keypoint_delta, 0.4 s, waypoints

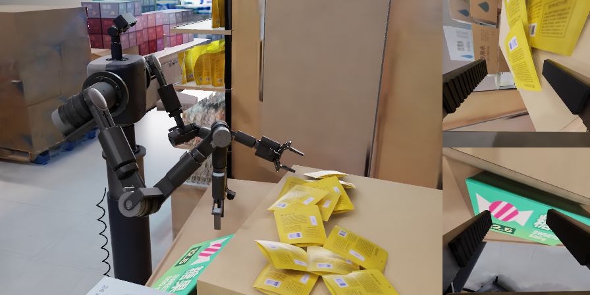R -8 772 1364, -1 100 0, -12 0 -99, 74. L 336 735 1812, 91 35 -24, -37 93 -5, 75. Camera 988, 0 34 94, 100 0 0

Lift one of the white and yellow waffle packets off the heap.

R500500498499501500499501500 L502511502502496503498507501
